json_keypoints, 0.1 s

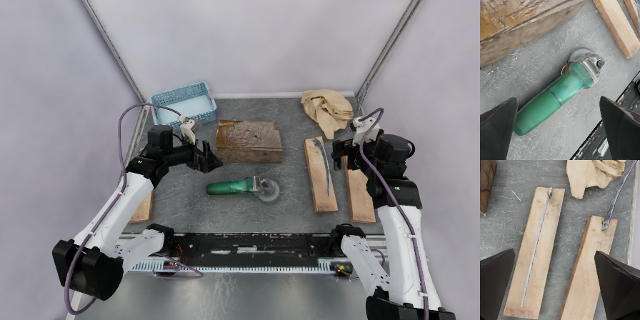R 262 -313 248, 88 7 -47, 17 -97 19, 86. L 258 135 211, 50 -72 -49, -56 -69 45, 86. Camera -113 13 855, 49 3 -87, 1 -100 -3
{"right": {"points": [156.7, -321.4, 304.8, 252.8, -262.2, 238.1, 271.4, -364.8, 258.1]}, "left": {"points": [198.1, 220.9, 269.0, 227.9, 97.8, 234.6, 287.7, 171.4, 186.9]}}

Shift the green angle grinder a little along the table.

{"right": {"points": [156.7, -321.4, 304.9, 252.9, -262.2, 238.1, 271.4, -364.8, 258.1]}, "left": {"points": [202.5, 210.3, 266.4, 207.1, 88.9, 216.7, 286.8, 151.5, 184.8]}}
